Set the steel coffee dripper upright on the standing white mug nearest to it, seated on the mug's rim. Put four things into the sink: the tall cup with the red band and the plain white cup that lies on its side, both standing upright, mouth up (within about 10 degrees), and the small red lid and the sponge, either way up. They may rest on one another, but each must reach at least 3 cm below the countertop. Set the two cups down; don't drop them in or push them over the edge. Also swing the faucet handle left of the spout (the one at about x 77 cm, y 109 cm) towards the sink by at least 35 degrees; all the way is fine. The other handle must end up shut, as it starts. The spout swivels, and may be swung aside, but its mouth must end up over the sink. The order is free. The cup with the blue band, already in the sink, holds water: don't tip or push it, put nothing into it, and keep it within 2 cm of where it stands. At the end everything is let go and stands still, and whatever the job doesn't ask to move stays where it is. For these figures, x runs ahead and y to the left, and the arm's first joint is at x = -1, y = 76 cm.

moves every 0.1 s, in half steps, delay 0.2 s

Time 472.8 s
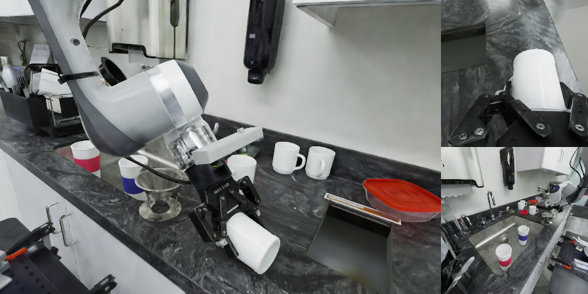C521 R520580332556572459431512428069e421444326

R481492492
R481494492
R483494492
R487494494
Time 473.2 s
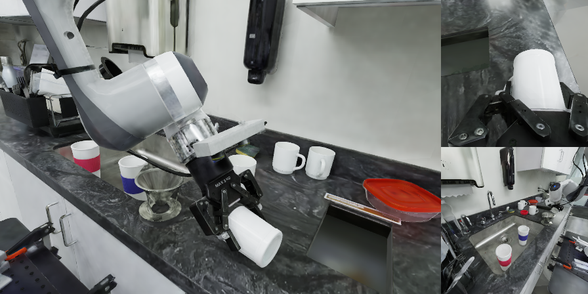C521 R520578332555572459431512428069e419443322

R490494497
R496496500
hold
hold
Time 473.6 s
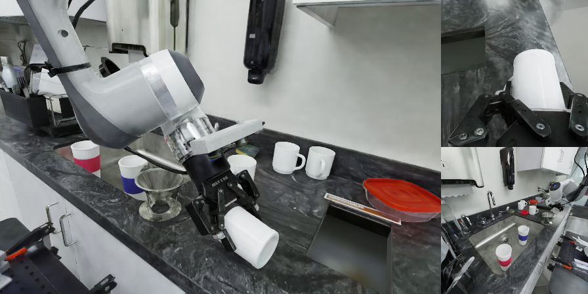C521 R518577331554573458431510428069e419442320

hold
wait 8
R499496510504506497490
R495488522509510493490
R488470551518522486490
